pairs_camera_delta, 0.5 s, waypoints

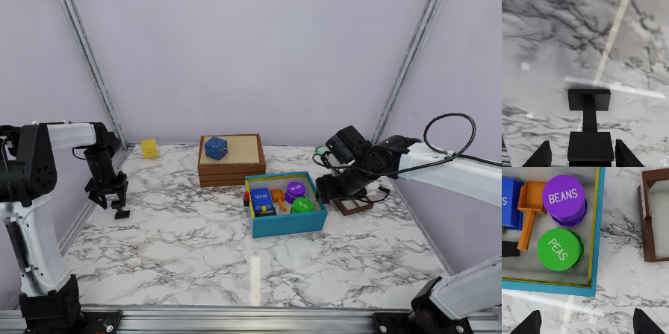R 222 82 675, -14 42 90, 98 -9 20, 70. L -437 119 770, 0 86 50, 97 -12 20, 53. Camera 658, 1 -76 -64

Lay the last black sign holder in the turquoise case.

R: position x=-1 y=+0 z=+0 rotation rx=+0.3 ry=-0.1 rz=+0.1 grip=-1 | L: position x=+4 y=+1 z=+7 rotation rx=+0.5 ry=+1.2 rz=-0.5 grip=+1
